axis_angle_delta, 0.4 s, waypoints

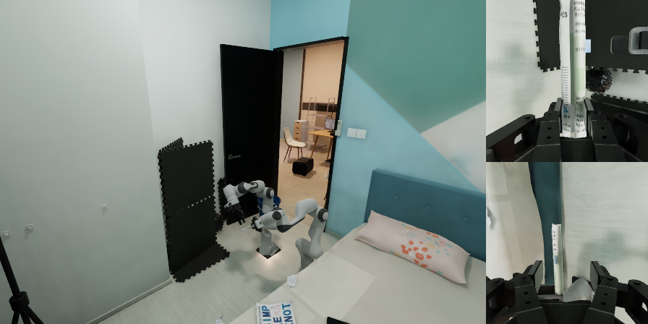R 439 -121 609, 1 63 -78, -4 -78 -63, 50. L 373 -59 575, 0 -76 -64, -1 -64 76, 20. Camera 1517 1146 1653, -62 -72 -30, -76 65 0

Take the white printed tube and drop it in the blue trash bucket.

right position: 0.4 3.4 -3.6; rotation: 0.50 -0.34 0.79 2.6
left position: 0.0 -0.7 -0.2; rotation: -0.24 -0.26 0.93 0.1; gripper: 0.0
